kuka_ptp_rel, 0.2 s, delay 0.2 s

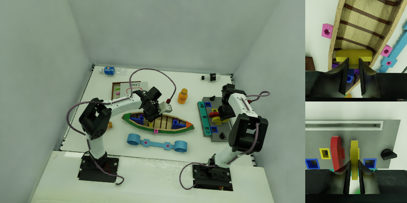R joints -8 94 70 -60 24 76, 297 -385 99, 3 -42 -91, -100 -9 0, 14. L joints -42 102 74 -43 12 31, 266 43 80, 9 -38 -92, -96 -26 1, 22. Camera -195 21 944, 56 2 -83, 7 -100 2

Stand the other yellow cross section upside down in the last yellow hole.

R: GRIP(0.0)
L: PTP_REL {A1 -1.64, A2 0.54, A3 1.01, A4 -0.06, A5 -5.09, A6 -11.21}
L: GRIP(0.0)
